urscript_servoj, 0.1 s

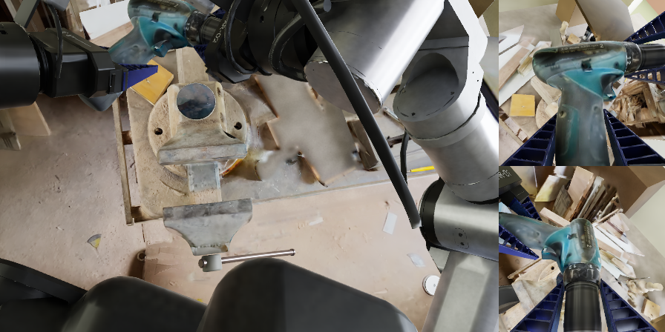R joints -103 -27 38 -82 -84 83 -98, 407 165 359, 21 65 -73, 98 -11 18, 47. L joints 5 73 48 -135 102 72 56, 350 243 320, 64 -50 -58, -27 -86 44, 57. Camera 129 63 859, 25 -2 -97, 34 -93 11
servoj([-1.7994, -0.4747, 0.6702, -1.4377, -1.4592, 1.4565, -1.7131]) # right
rq_move(140) # right
servoj([0.0956, 1.2745, 0.8455, -2.3643, 1.7852, 1.2568, 0.9848]) # left
rq_move(115) # left

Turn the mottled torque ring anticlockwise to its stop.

servoj([-1.7867, -0.4936, 0.6834, -1.5187, -1.4165, 1.4286, -1.7465]) # right
rq_move(156) # right
rq_move(217) # left
